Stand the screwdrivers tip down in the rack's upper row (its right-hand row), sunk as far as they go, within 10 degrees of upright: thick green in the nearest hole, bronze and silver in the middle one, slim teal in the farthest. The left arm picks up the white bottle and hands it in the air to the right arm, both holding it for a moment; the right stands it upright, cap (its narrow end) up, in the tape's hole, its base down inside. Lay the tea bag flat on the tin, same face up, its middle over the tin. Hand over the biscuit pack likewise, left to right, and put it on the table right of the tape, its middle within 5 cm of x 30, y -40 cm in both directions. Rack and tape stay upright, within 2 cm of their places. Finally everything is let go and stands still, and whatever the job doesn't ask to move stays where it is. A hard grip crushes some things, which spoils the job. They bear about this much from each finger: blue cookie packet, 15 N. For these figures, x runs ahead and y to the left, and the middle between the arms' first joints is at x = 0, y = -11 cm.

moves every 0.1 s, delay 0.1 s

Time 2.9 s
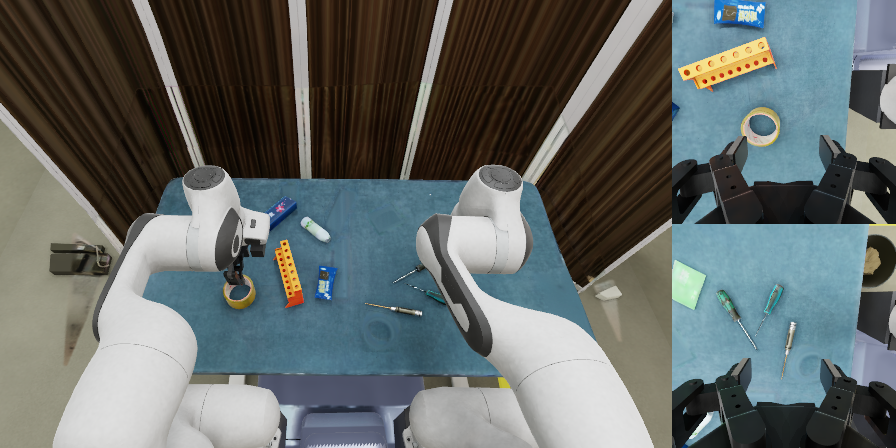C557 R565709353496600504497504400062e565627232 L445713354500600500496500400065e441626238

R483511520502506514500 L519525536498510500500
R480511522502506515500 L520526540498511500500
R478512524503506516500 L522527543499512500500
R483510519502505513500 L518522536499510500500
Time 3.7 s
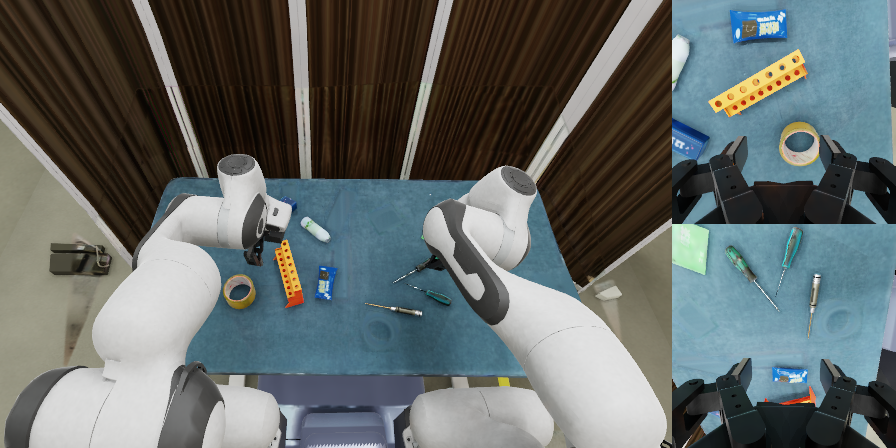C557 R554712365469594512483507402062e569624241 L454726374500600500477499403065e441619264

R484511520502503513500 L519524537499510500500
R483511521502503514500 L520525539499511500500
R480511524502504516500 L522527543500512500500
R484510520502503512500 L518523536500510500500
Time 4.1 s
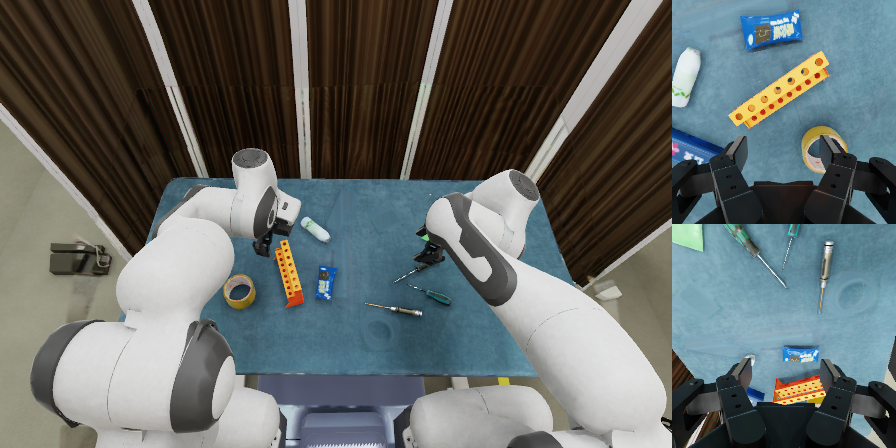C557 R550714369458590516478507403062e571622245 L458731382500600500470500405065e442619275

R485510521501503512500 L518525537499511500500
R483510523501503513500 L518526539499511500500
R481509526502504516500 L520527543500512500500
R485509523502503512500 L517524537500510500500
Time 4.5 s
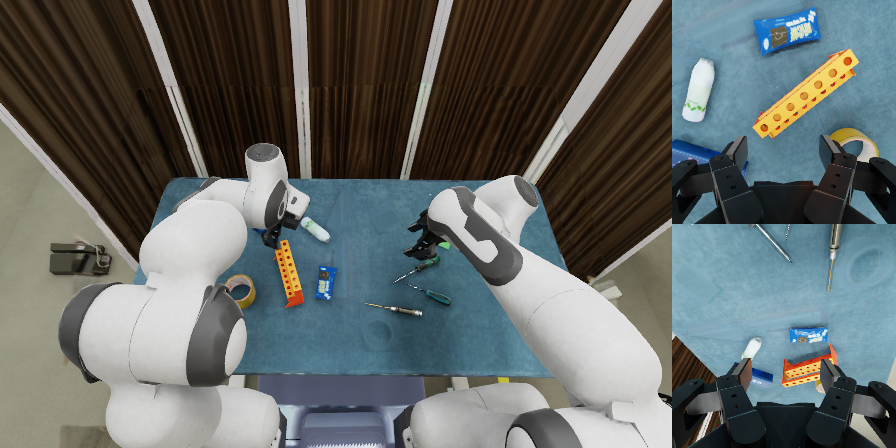C557 R545715374447583519473504404062e573621251 L463737392500600499461499408065e444621287

R488510522501503511500 L518526538500511501500
R488509521501502510500 L518527539500512501500
R486509522501503511500 L520528543500513501500
R489508519501502509500 L517524537500510500500
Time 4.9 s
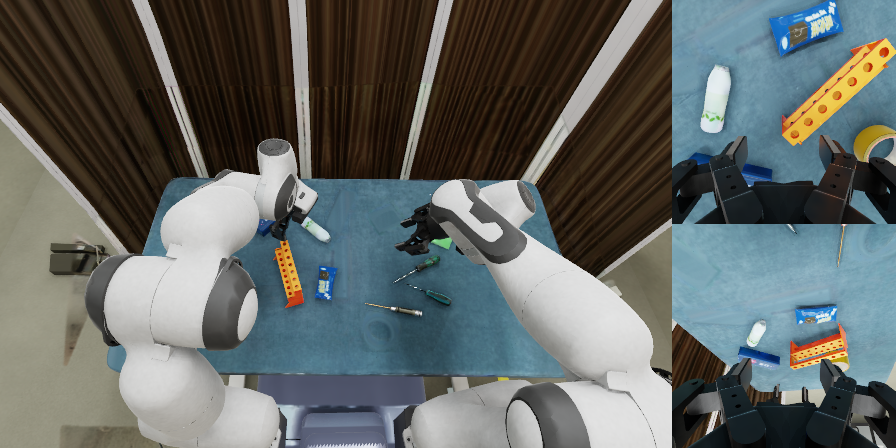C557 R541717379439576521469502405062e574620257 L468743401500600499453499412065e446624298

R492508516501501506500 L518526538500510500500
R495507513501501505500 L518527540501511500500
R495506512501501504500 L519527542501512501500
R496505510501500503500 L517524537501511501500
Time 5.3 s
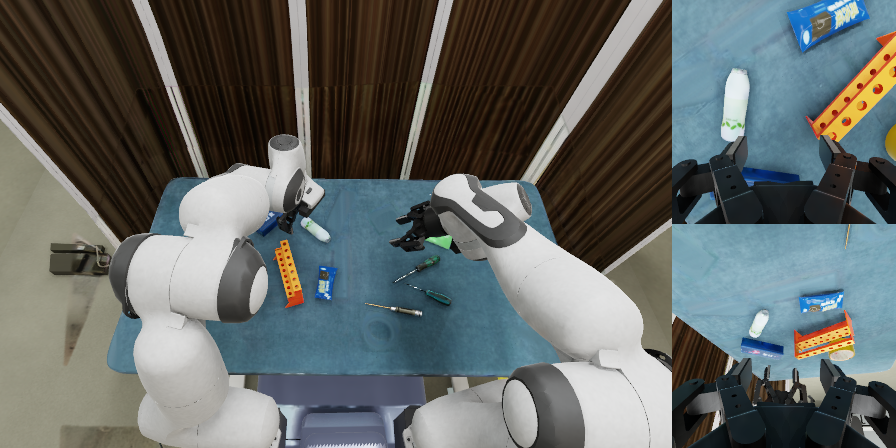C557 R539718382435572523467500406062e574619262 L472749410500600499445500416065e448629309

R497505508 L516523534500510500500
R498504506 L514521531500509500500
R499504505 L512518528501508500500
R499503505 L510516524501507501500
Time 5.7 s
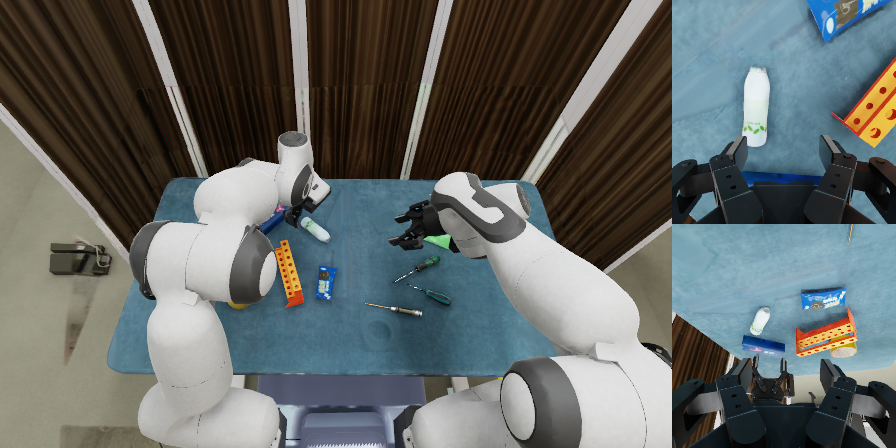C557 R538718383434571523467500406062e574619264 L476754419500600499439500421065e450634318

R499503504 L509514520500506501500
R499503503 L509512517500505501500
R500502502 L507509513500505500500
L506509511500504500500
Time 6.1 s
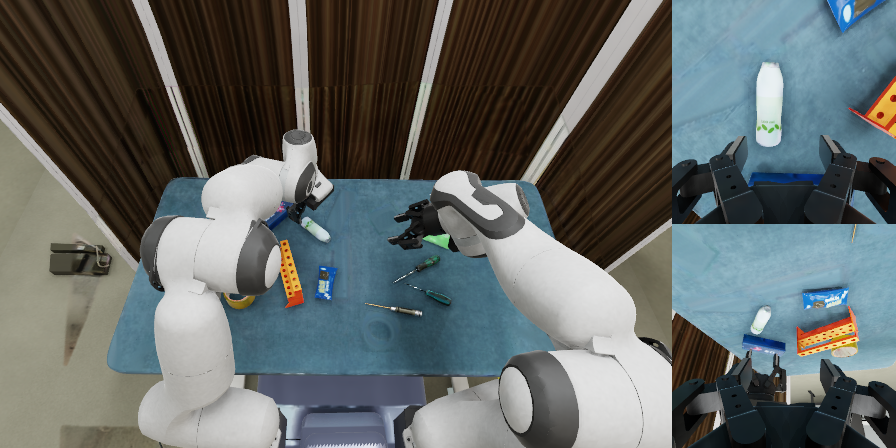C557 R538719384433571523467500405062e574619265 L478756422500600500437500423065e450637321

L505508510500504500500
L505509510500504501500
L506509511500505501500
L505508509499504501500
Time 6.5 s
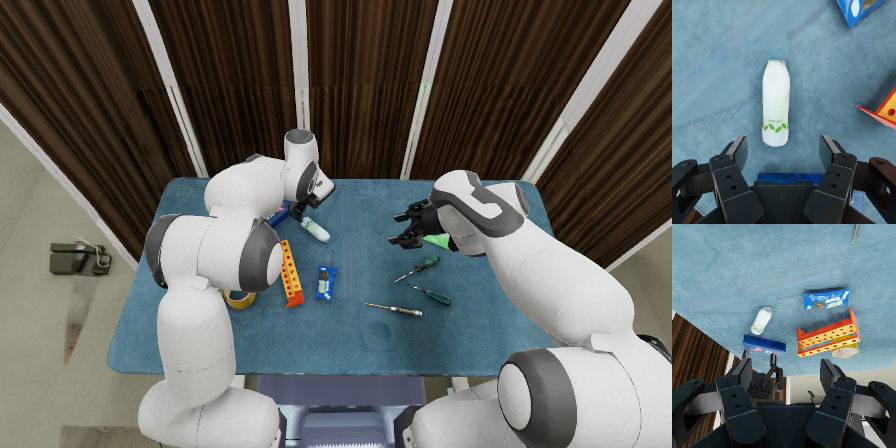C557 R538719384433571523467500405062e574619265 L478757425500600500435501424065e451639323

L504507506499503500500
L503506504
L502504502
L502504502
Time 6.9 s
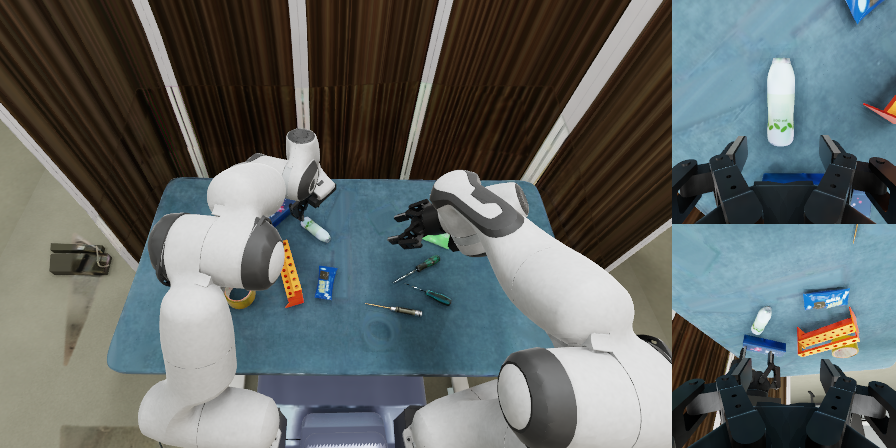C557 R538719384433571523467500405062e574619265 L479758426500600501434501424065e451640324

L502503501
L502503501
L501503501
hold
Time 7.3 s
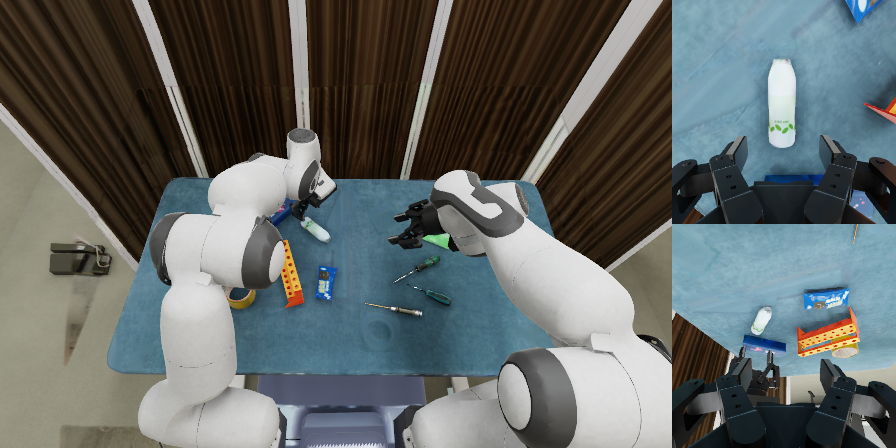C557 R538719384433571523467500405062e574619265 L480759426501600500433500425065e451640325

hold
hold
hold
hold
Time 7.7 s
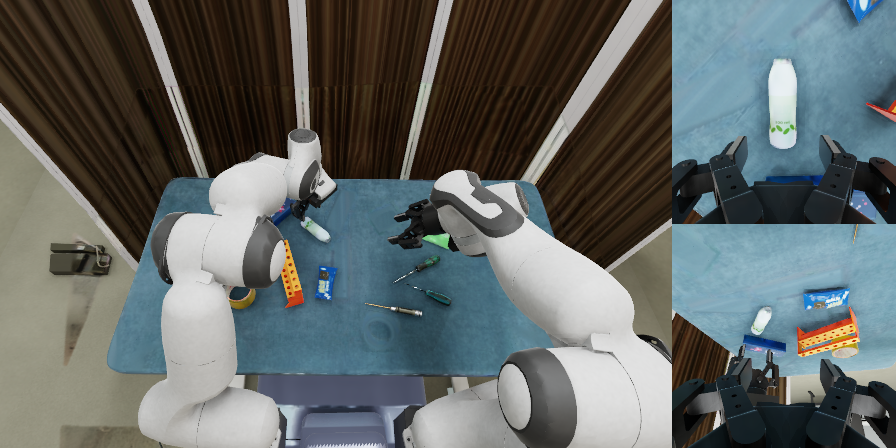C557 R538719384433571523467500405062e574619265 L479759426500600499433500426065e451641326

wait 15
L499504499
L499509499
L499524500
L499538502
L500550504
L501557506
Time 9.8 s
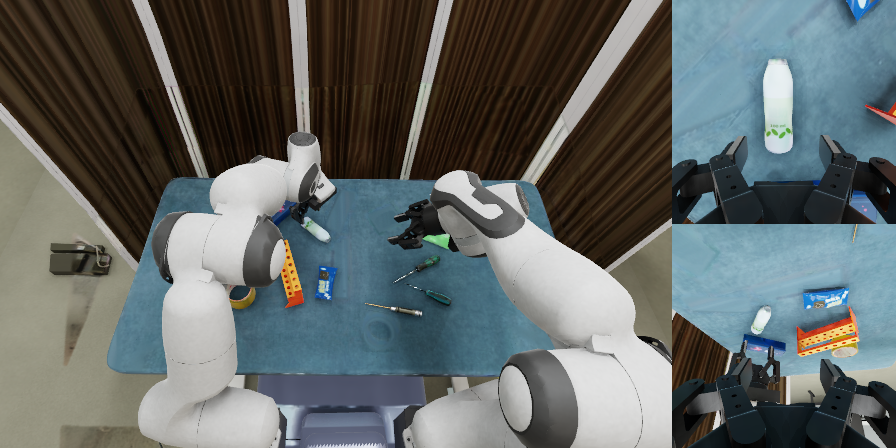C557 R538719384433571523467500405062e574619265 L479765425500600498433498426065e451643328

L501552507
L501544507
L501529509
L500518510503499500500
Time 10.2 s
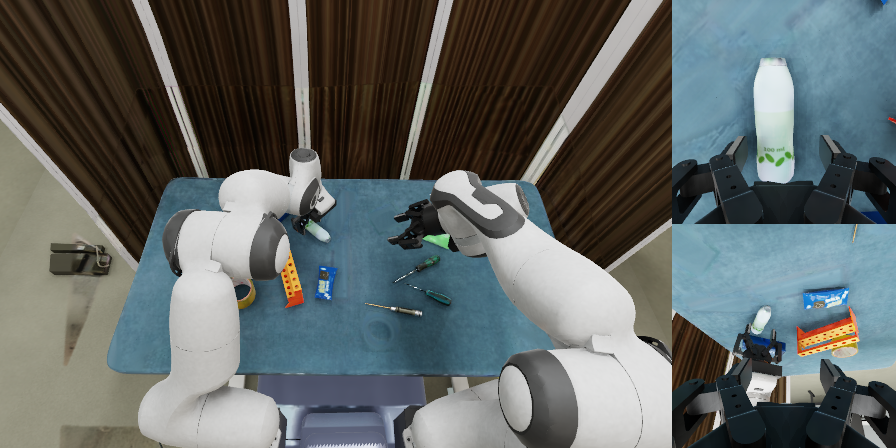C557 R538719384433571523467500405062e574619265 L479779424500600497432498426065e452648332

L500509511503499501500
L500505511503499501500
L500504511503499501500
L500505510503499500500
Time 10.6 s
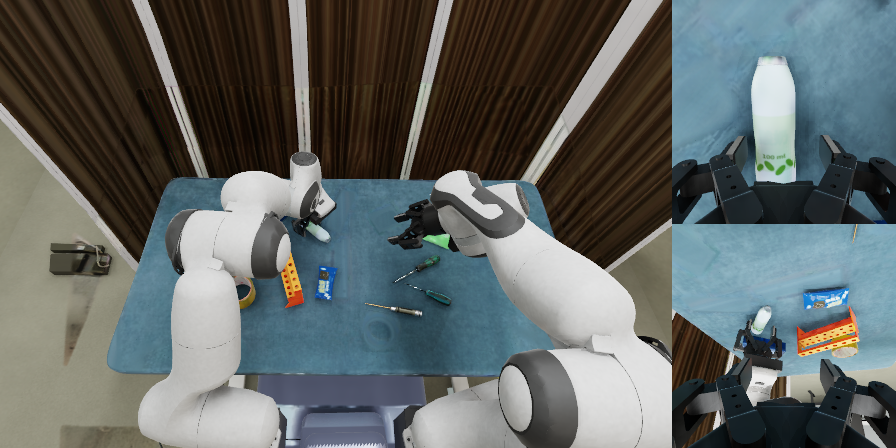C557 R538719384433571523467500405062e574619265 L479780424500600498432498427065e452650333

L500505509503499500460
L500506507502499500460
L500505505501499501460
L501503503501499501460
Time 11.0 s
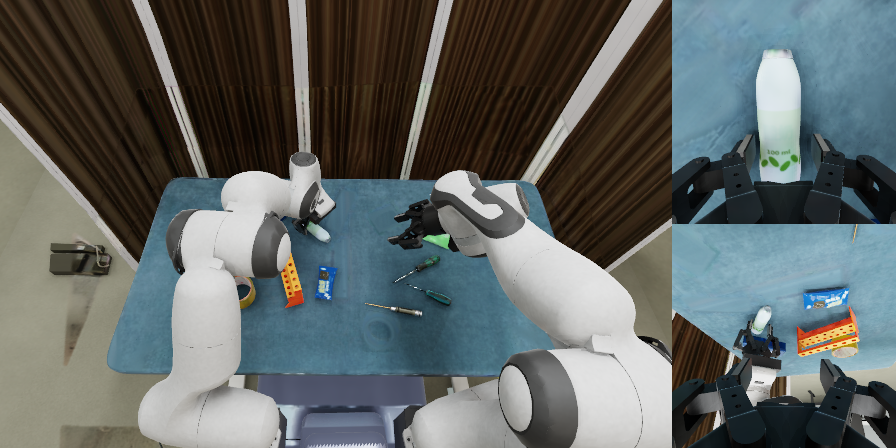C557 R538719384433571523467500405062e574619265 L479781426500600499432500426041e452650334

L501501502501499501460
L501500500500499500465
L501500500500500500465
L500501500500500500465
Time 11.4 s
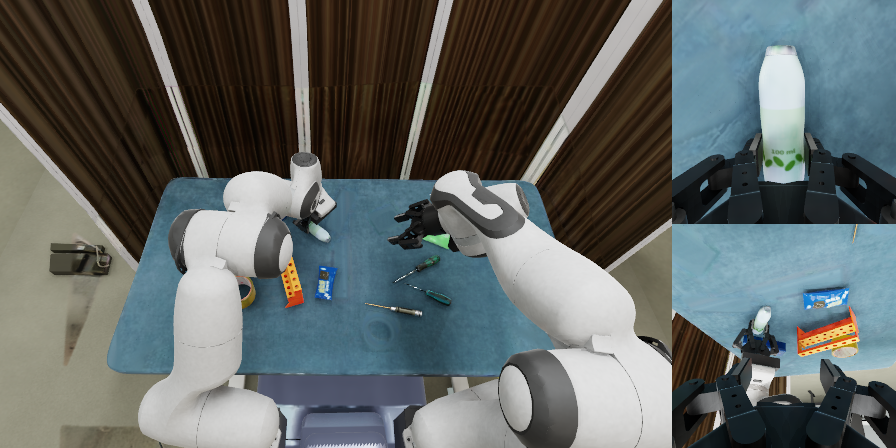C557 R538719384433571523467500405062e574619265 L479781427500600500433500426035e453651334

hold
L500500500
hold
L500500500
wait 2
R492500502
R486500504
R471500508
R459500513
R456501516
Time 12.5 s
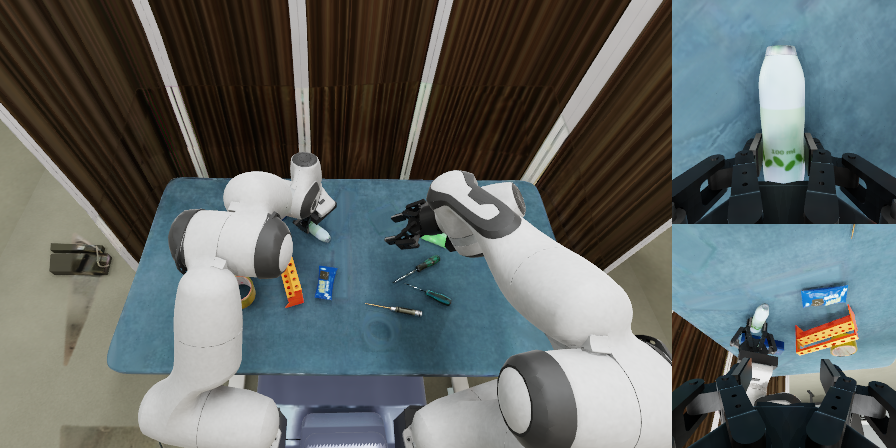C557 R533718384433571523468500405062e573619266 L479781427500600500433500426035e453651334

R453502520 L500496500
R452503523 L500492500
R452503526 L500488499
R450504527 L500478499499499499490
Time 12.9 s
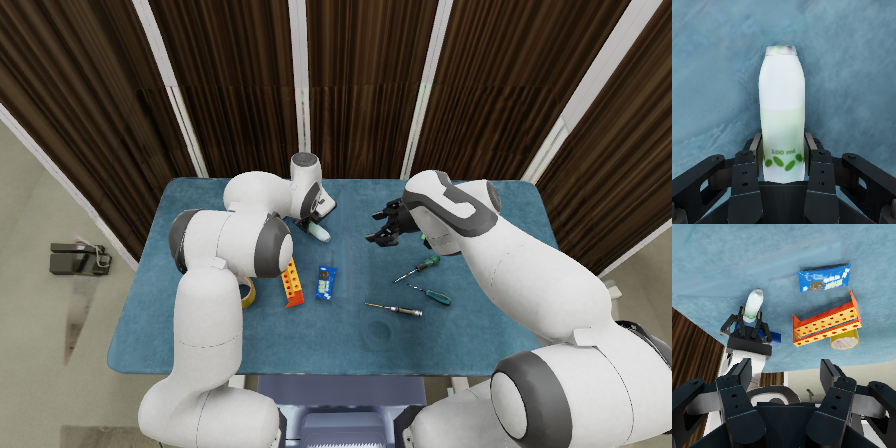C557 R518718387433571523468500405062e570619269 L479781427500600500433500426035e453650334

R449504528 L499468498499498497490
R449504528 L498460496498498496490
R448504528 L493454490496496493490
R447504529 L490452485494495490490
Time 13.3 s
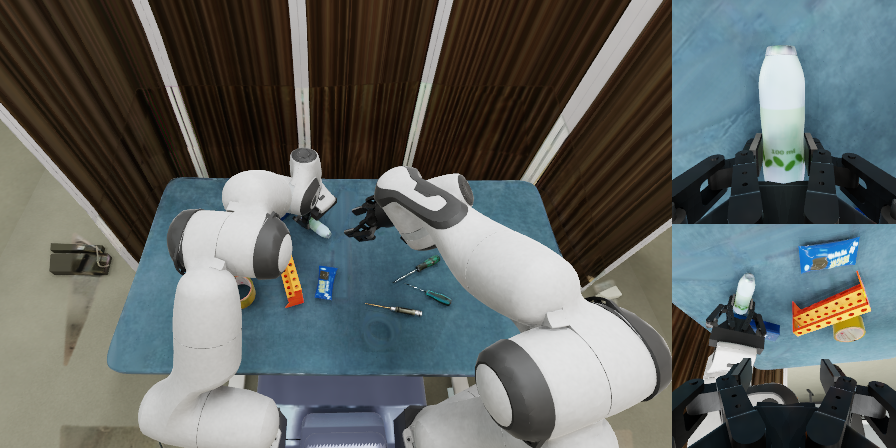C557 R505718391433571522468500405062e566619275 L479774429502600501436502424035e451648332

R447505528 L488453482493495487490
R447505528 L484458478492495485490
R446505528 L481463474491495483490
R446505528 L480466472491495482490
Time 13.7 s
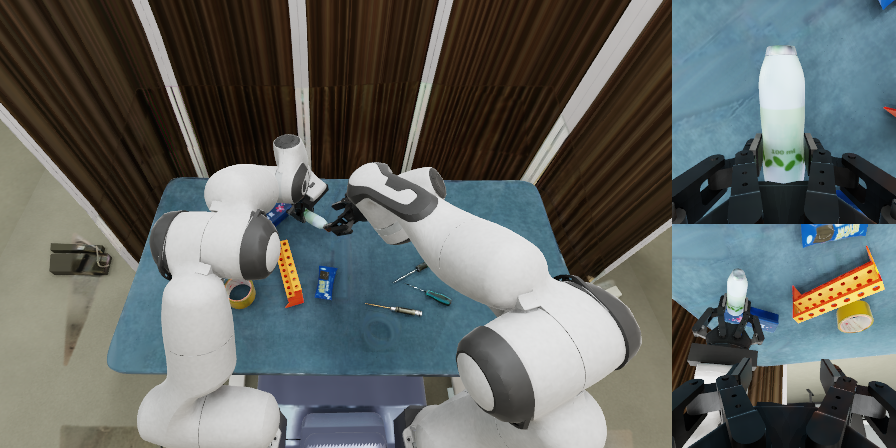C557 R493718394433571522468500405062e561620281 L474766428513599497442505419035e446644330

R445505529 L479467470490495482490
R445505529 L480466469490495481490
R448506527 L483466471491495482490
R455506525 L482463470490494480490
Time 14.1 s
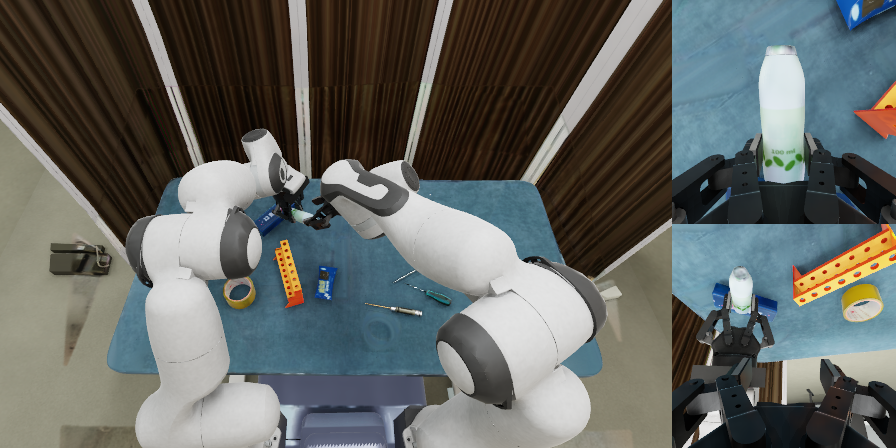C557 R479717398434571522468500405062e556621287 L466760424529595490450506413035e439641327

R461506523 L480459468489493478490
R473506519 L487465472492496482490
R482505516 L486465474492496483490
R488505512 L490466476492497483490
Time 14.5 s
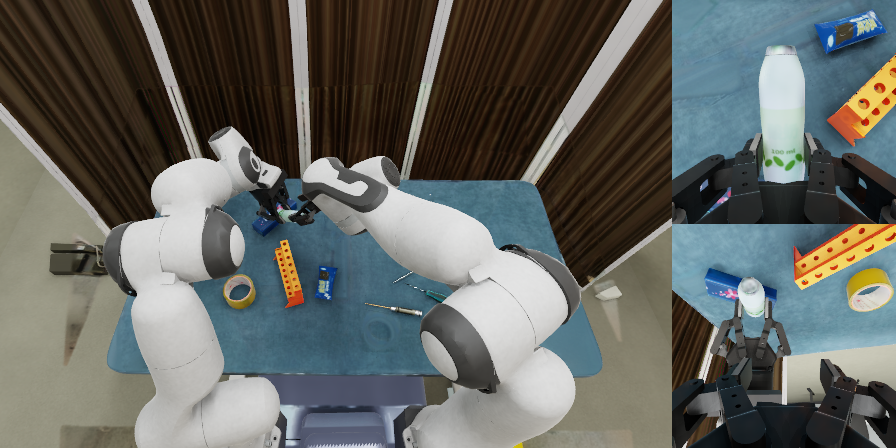C557 R472718401433571522468499405062e552623292 L458754419544588484459504409035e433639324

R491504510 L493467476492497483490
R491504509 L496471482495499486490
R491504509 L497472485496499487490
R492504508 L499473487497500488490
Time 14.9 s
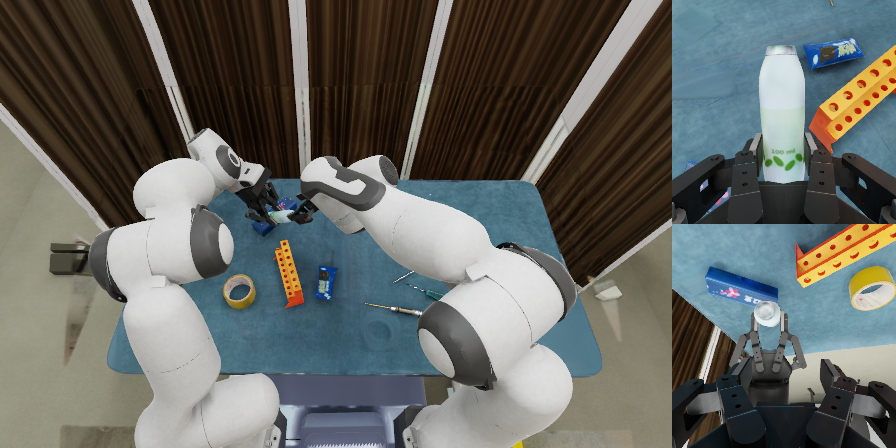C557 R471718403433571523468500405062e551624293 L454750415554582480465501406035e429639323

R493504506 L501473487497500488490
R496502504 L500474488497500489490
R498500502 L500475489498500489490
L501477490498501490490
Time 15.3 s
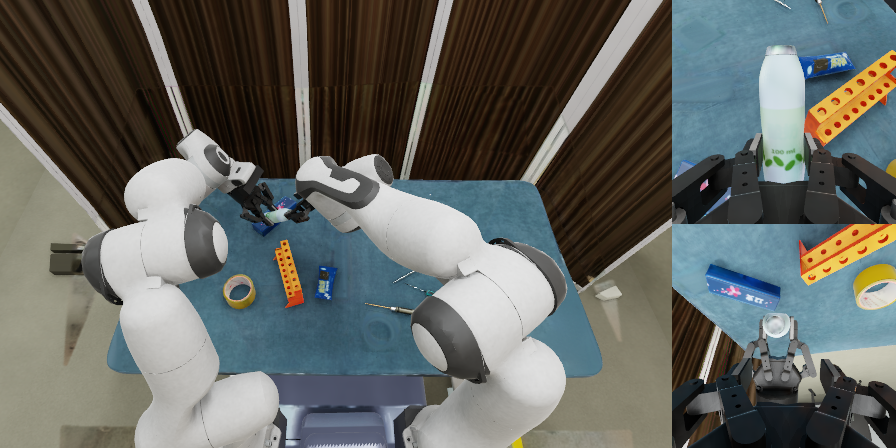C557 R469720404434571523467500405062e550624295 L452747413559578478467499406035e427639322

R501498499 L502477491499501490490
R502498498 L502478491499501490490
R502499498 L502479492499501491490
R502499498 L503481493500501492490
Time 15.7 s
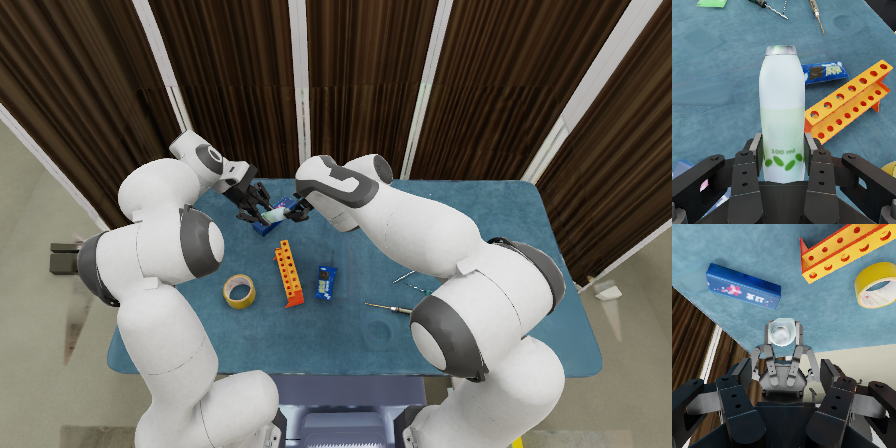C557 R469719405434571523467500406062e550625295 L450745411563575477469497405035e426639322

R502499498 L505483495500502493490
R502499498 L506484495501502493490
R502499498 L507484495501502494490
R502499498 L507485496501502494490
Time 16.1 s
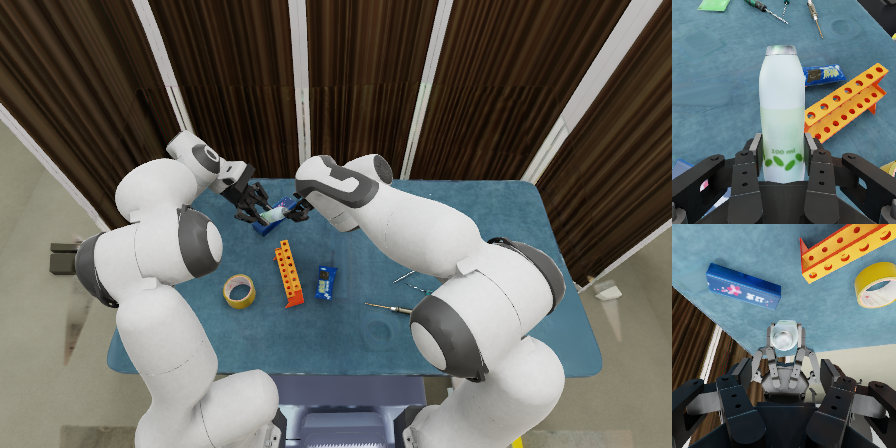C557 R469719405434571523467500406062e550625295 L450743411565573477469497405035e425639322

R502499498 L505487496501502495490
R502499498 L503490497501502497490
R502499498 L502493497
R502499498 L501496498
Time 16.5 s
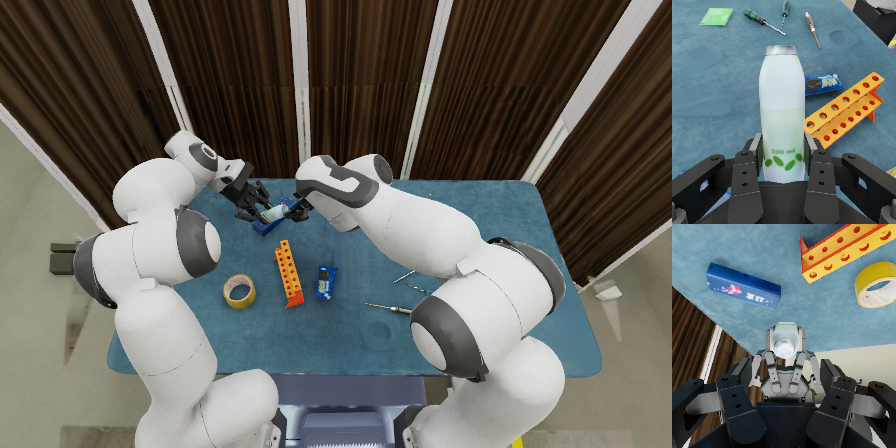C557 R469719405433571523467500406062e550625295 L451741410567571476467499406035e425639321

R502500498 L501498498
R502501497
R502501498 L500501498
R502501498 L500502498
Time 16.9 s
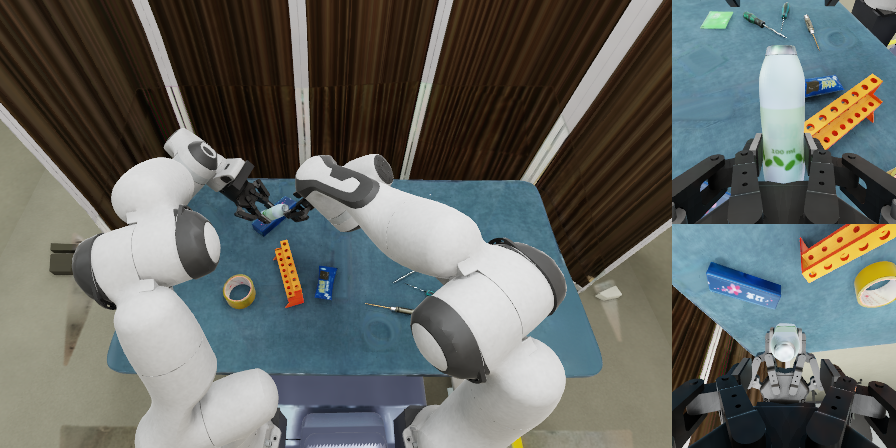C557 R469719404433571523467500406062e550624295 L452740411567571476467500406035e425638321

L500502498
L500502498
hold
hold
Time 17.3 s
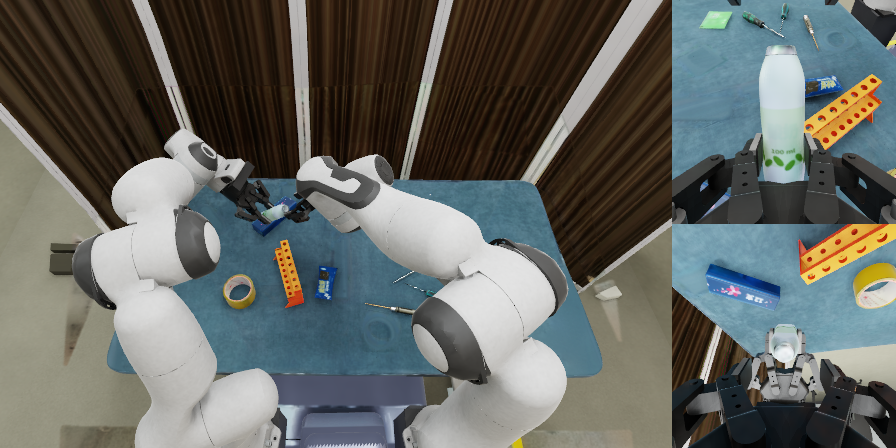C557 R470719404434571523467500406062e550624294 L452740410567570476467499406035e425638321

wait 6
R496503501
R493507502
R485517506500501501500
R478525508
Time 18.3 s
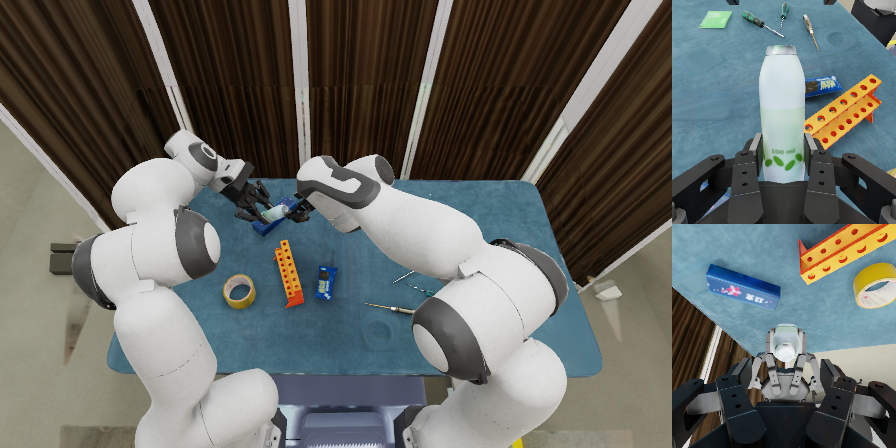C557 R469720404433571523467499406062e550625295 L452740410567571476467499406035e425638321

R477525509
R475526513
R475522516
R475520517
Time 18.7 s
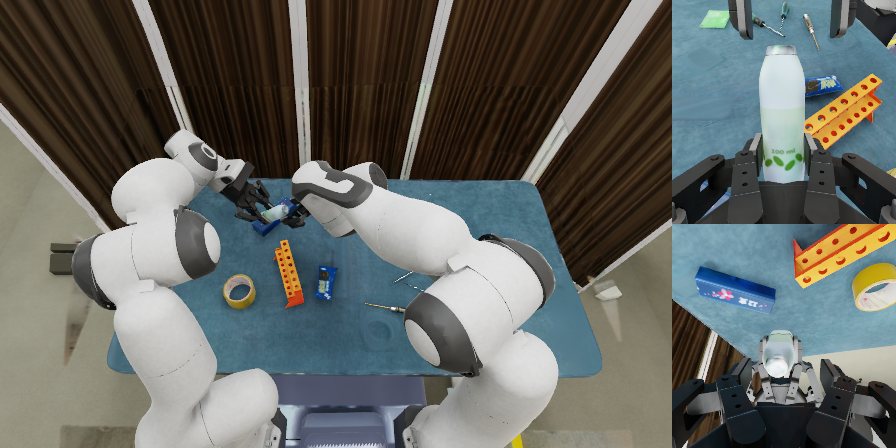C557 R465726403433571522467498406062e547626298 L452740410567571476467499406035e425638321

R477518517
R480514515
R482512514
R483511514
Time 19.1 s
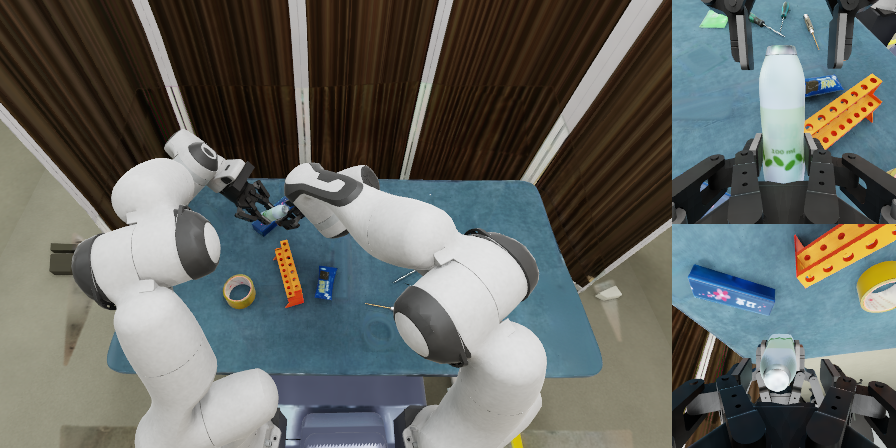C557 R462730405433571522467498406062e544629301 L452740410567571476467499406035e425638321

R483510513
R483511513
R484510512
R485510511
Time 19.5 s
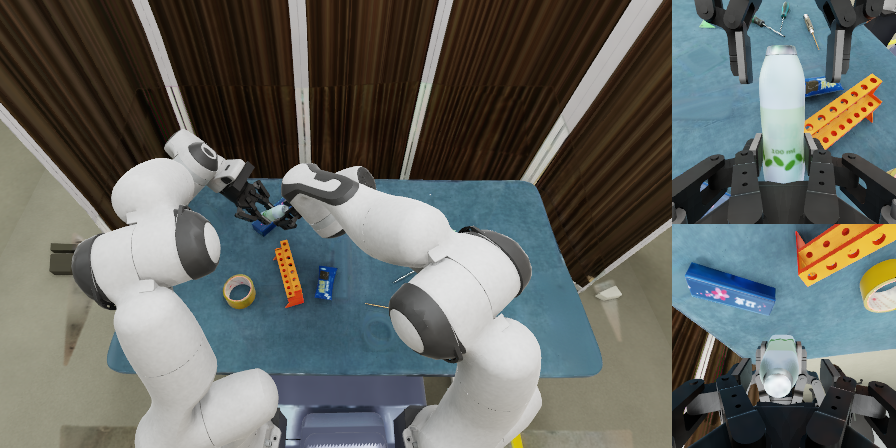C557 R460731406433571522467498406062e543630303 L452740410567571476467499406035e425638321

R486509511
R487507511
R488506510
R489505510
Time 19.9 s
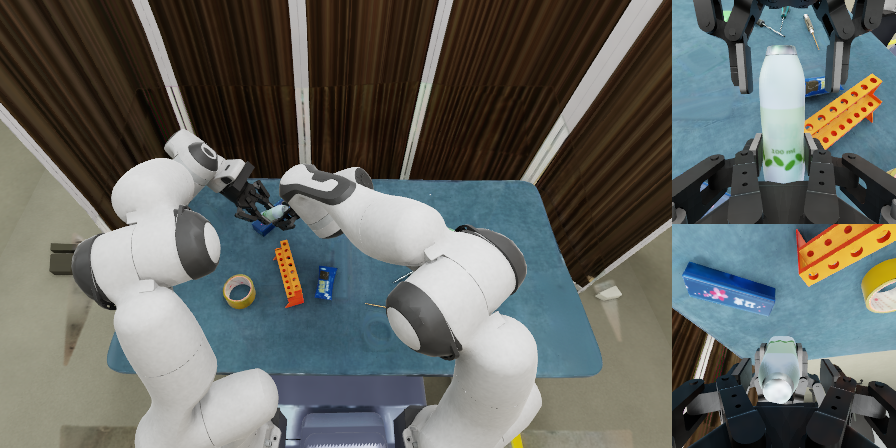C557 R459732406433571522467498406062e542630304 L452740410567571476467499406035e425638321

R489505509
R490505509501501500460
R491505508500501500460
R493504506500500500460
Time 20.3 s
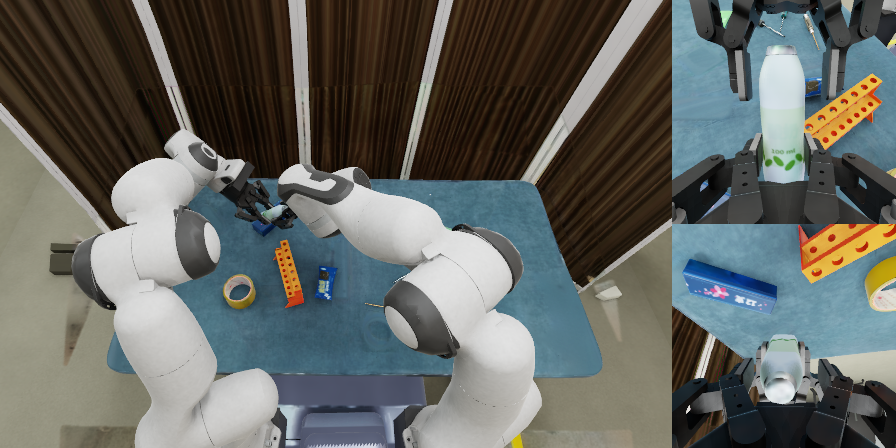C557 R457733408433571523466499406044e541631305 L452740410567571476467499406035e425638321

R497502504500500500460
R499500502500500500461
R500499500499500500465
R501499499499500500466 L502499499
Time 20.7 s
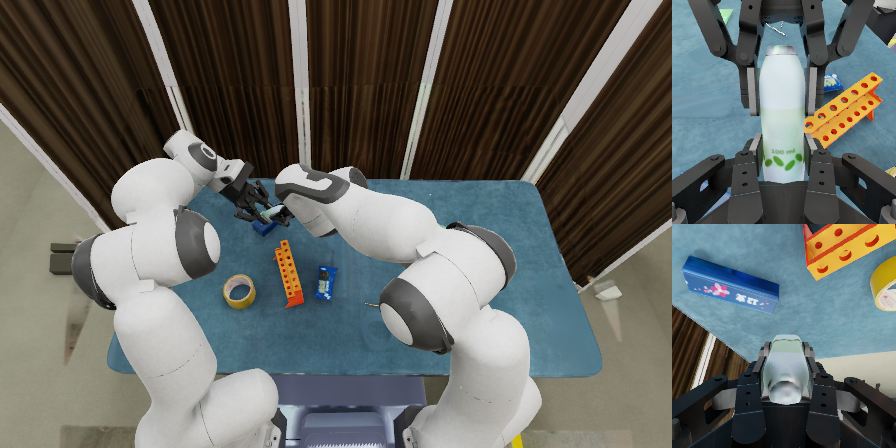C557 R456734409433571523466499406035e541632306 L451741410566571477467500406035e425638321

R501499499499500500466 L502499499
L502499499
L502499499
L502499499
L502499499
L502499499
L502499499
L502499499
L502499499
L502499499
L502499499
L502499499
L502499499
L502499499500500499527
L502499499500500499527
L502499499500500499527
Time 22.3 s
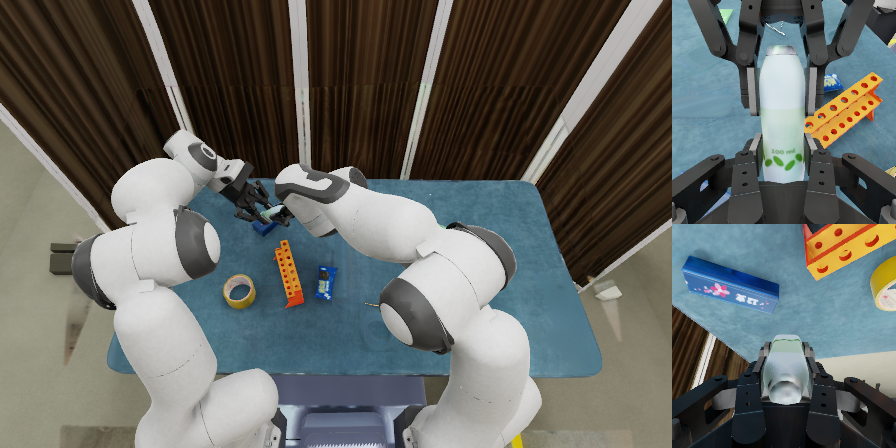C557 R456734409433571523466499406034e541632306 L451741410566571476467499406043e425638321

L500499500500500499519
L498499500500499499510
L496499501
L496499501
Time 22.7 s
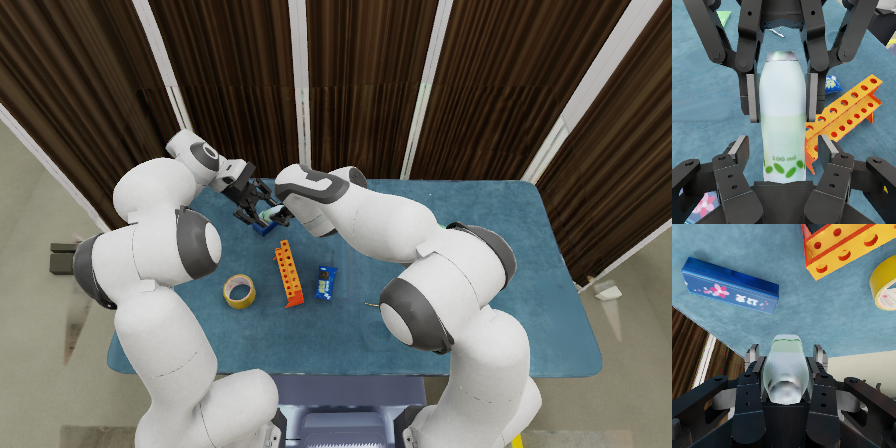C557 R457734409433571523466499406034e541632306 L452740410566571476466499406062e425638321

L496500501
L497500500
hold
hold
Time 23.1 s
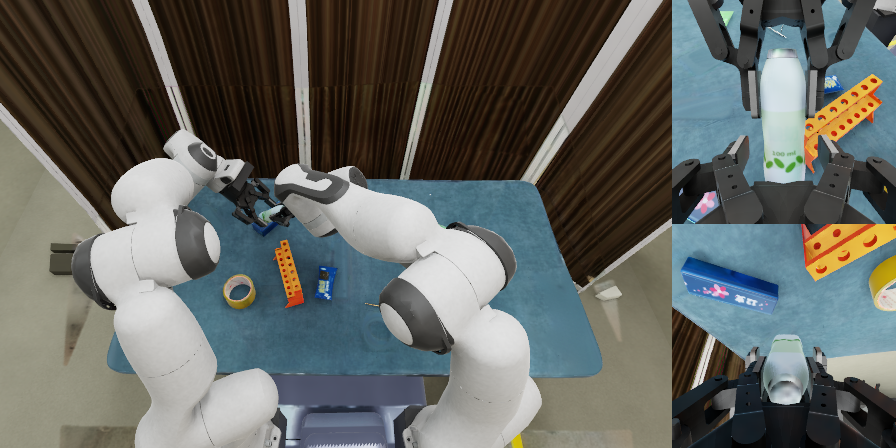C557 R457734408433571523466499406034e541632306 L451740410567570477468499405062e425638321

hold
L497496501
L493492503
L482483506500499502500
L471474509500498504500
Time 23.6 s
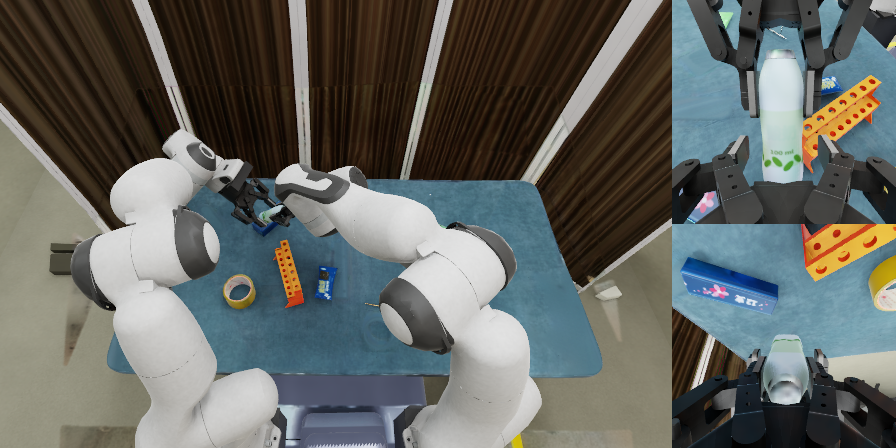C557 R457734408433571523466498406034e541632306 L450739410567570477468500405062e424638320

L473477509499498504500
R498500497500500498490 L465479505498496508500
R495501493499500497490 L460484502496494512500
R494501492499500496490 L463489500495494513500
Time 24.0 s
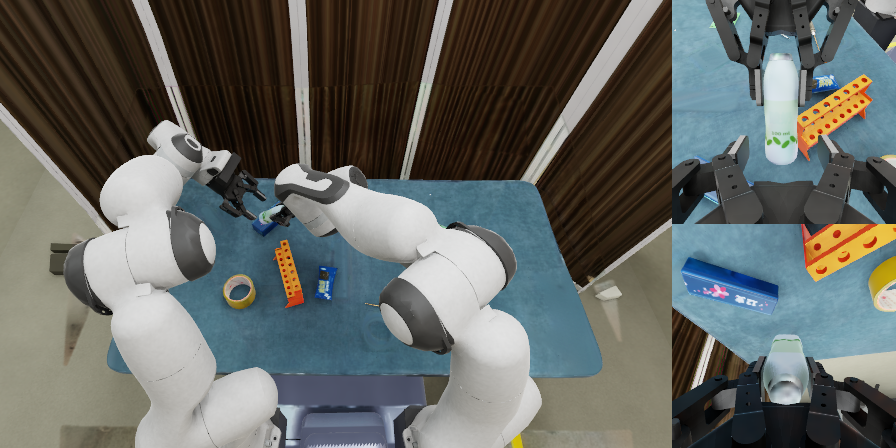C557 R457734408434572522467499406034e540632306 L441732412565573480472498404062e424636318

R488503483498501493490 L459493495495492515500
R483506476497501489490 L456496492494490517500
R483507474497501488490 L459499491495490516500
R480508469497502485490 L457502489496489517500
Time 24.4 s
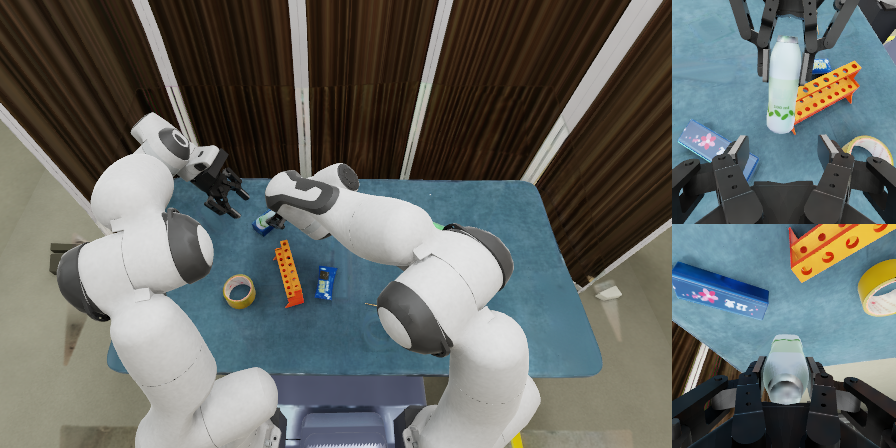C557 R452735403440578518468497405034e538632304 L430729410558579481481490402062e424634315

R479510465496503483490 L456504488496488518500
R481510466497503483490 L458505488497488518500
R479510463496502482490 L457504487498487518500
R478511461495502482490 L456504487498486519500
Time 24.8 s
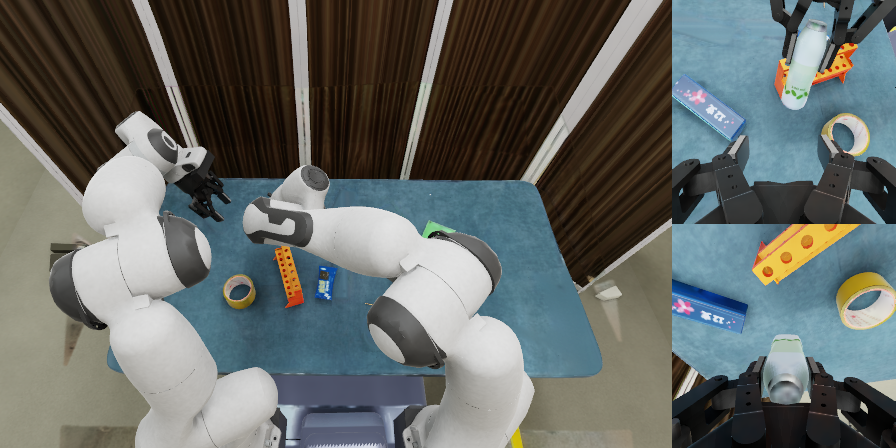C557 R445737393455588515467499406034e534632301 L417730407548586484494485401062e424632311

R480511464495502483490 L458503487499487518500
R476509466495501483490 L457503487499486518500
R473509467495501483490 L456502487500486518500
R472509471495501484490 L459502488500487517500
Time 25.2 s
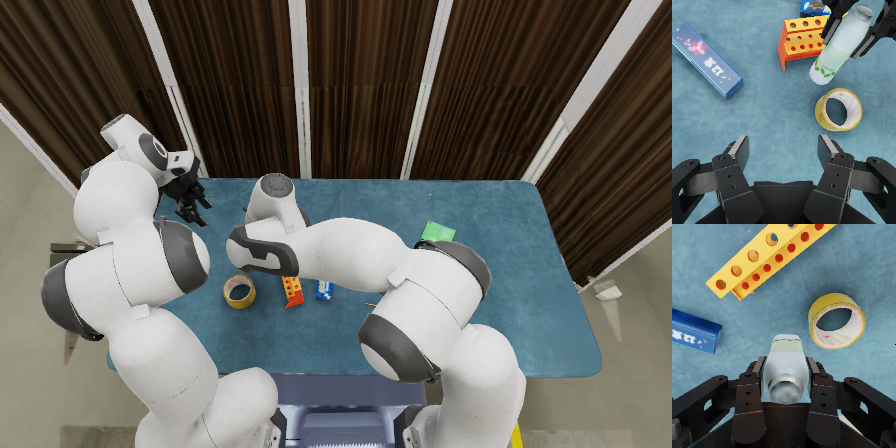C557 R441740381472596509466499406034e530633297 L405730403537592488509483402062e425629307

R469513472495501483490 L457502488500486517500
R467516473495500483490 L455502487501485518500
R468517477496500485490 L458502489501486517500
R470523483497500487490 L457502488502486517500
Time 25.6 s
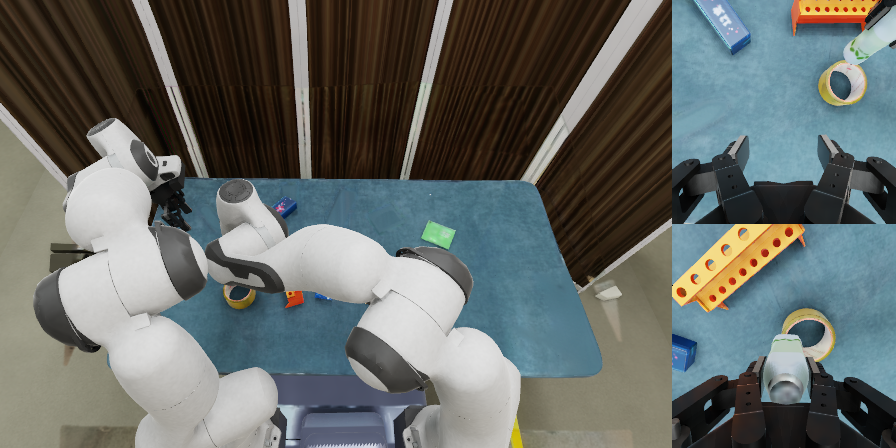C557 R434742369491600502465498406034e523636295 L391731398524597492527486405062e426627303

R473529487498500489490 L455501488502485517500
R478529491499499491490 L459501490502486516500
R482536496500499494490 L461500490503487515500
R485539498500499497490 L465500491503488514500
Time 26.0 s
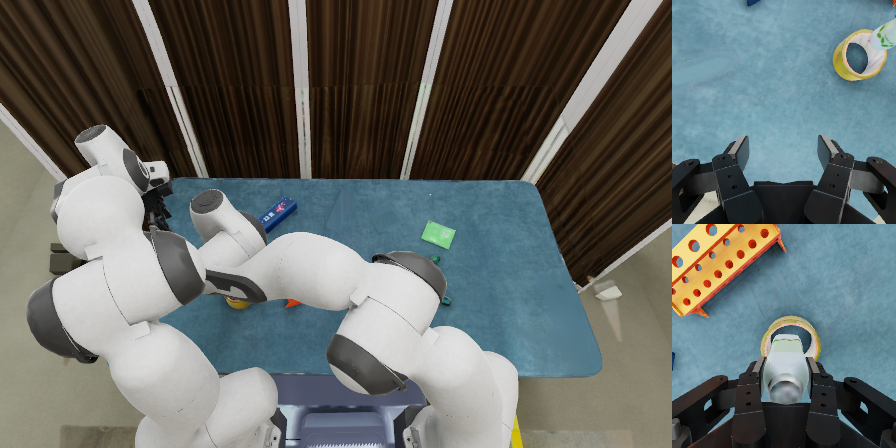C557 R431749366499600500465499406034e517641296 L380731395513599496540491409062e426626300

R487538500 L468500493503489513500
R487529501 L478500495502493510500
R485525502 L484499498502495508500
R484522502501499503490 L488499500502496506500
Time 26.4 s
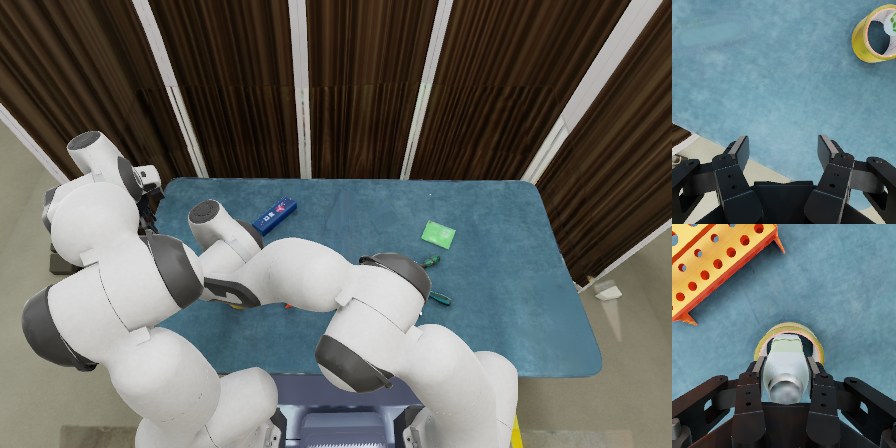C557 R431758366503600499465500406034e513645298 L373731392506600498549496413062e426625298

R484521501501499503490 L490499501502497506500
R484520501501499503490 L490499501501498506500
R484519500501499503490 L490499501501498506500
R484517500501499504490 L491499501501498505500
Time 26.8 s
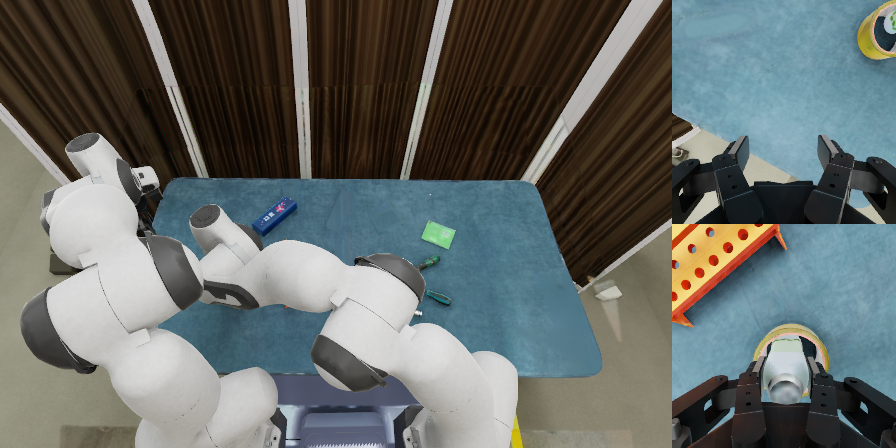C557 R431762366504600499465500406034e512646298 L372731392504600499550497414062e426624297

R484516499501499504490 L492499502501499505500
R484516499501499504490 L493499502501499504500
R484516498501499504490 L494499503501499504500
R484514498500499504490 L495499503501499504500
